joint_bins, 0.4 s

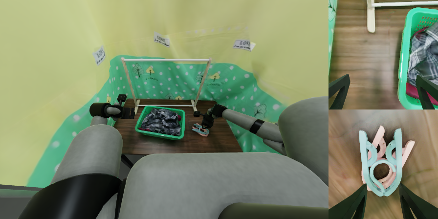R joints -20 52 -39 -108 -13 57 -57, 463 -256 74, 3 7 -100, 88 -47 -1, 44. L joints 15 31 24 -141 44 83 6, 475 300 211, 61 -5 -79, -7 -100 1, 89. Torso joints 697. Base. Camera 63 58 676, 69 -1 -72, -1 -100 0

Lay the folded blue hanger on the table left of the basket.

129 124 127 136 124 120 128 197 128 128 128 128 128 128 128 252 128 128 128 128
